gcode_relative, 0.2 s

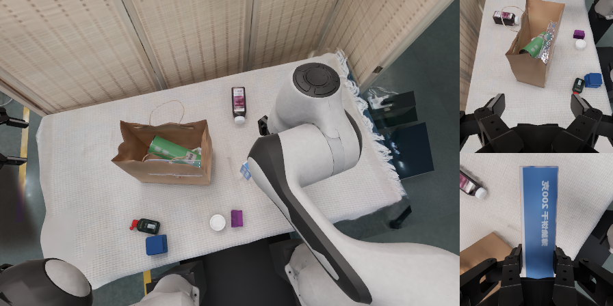R 351 -151 357, 3 2 -100, -89 -46 -3, 34. L 463 444 441, 0 -57 -82, -100 0 0, 85. Camera 153 12 1008, 30 -7 -95, -21 -98 0

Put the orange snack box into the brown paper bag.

T1 G91 G1 X9.0 Y24.5 Z10.3 A-0.1 B0.0 C-3.3 S33.8
